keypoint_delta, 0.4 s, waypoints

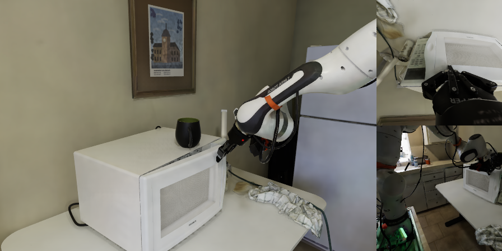R 121 331 873, -48 81 35, -59 0 -81, 0. Camera 602, 0 22 98, 100 -1 0

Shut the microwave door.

R498500499502500504497500497
